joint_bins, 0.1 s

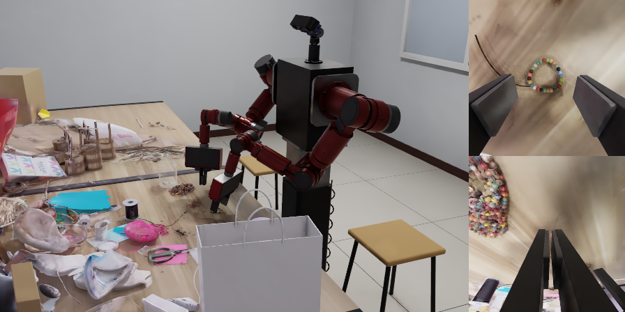R joints 144 -115 50 56 22 -99 -6, 434 -111 64, 10 16 -98, -84 54 0, 3. L joints -105 -118 138 -81 7 94 0, 421 71 36, 19 -24 -95, -78 -63 1, 60. Camera 938 1681 857, -32 -88 -34, -94 34 0

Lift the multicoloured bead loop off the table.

139 132 135 127 130 120 133 0 116 121 124 156 125 126 125 196
